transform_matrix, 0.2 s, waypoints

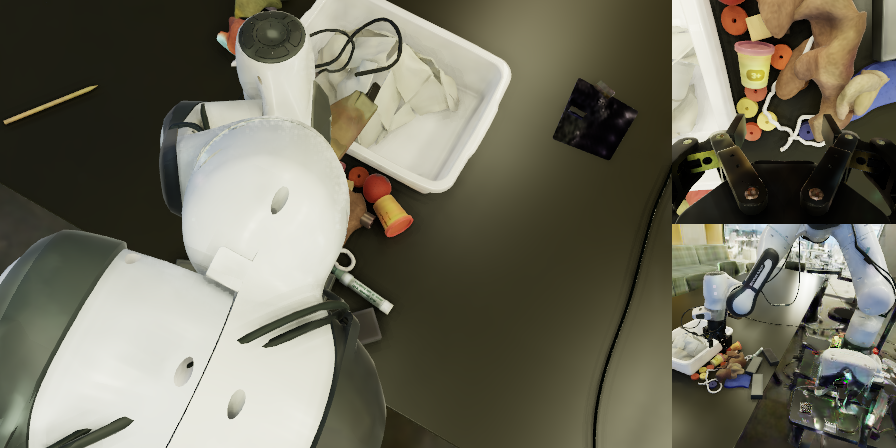R 590 135 133, 4 5 -100, -99 13 -3, 74. Camera 286 -114 1029, 25 14 -96, 48 -88 0
matrix: -0.124 -0.992 0.038 0.590 -0.991 0.126 0.051 0.135 -0.055 -0.031 -0.998 0.133; gripper: 0.074

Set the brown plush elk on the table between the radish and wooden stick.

matrix: -0.090 -0.996 0.008 0.542 -0.996 0.091 0.008 0.098 -0.009 -0.007 -1.000 0.114
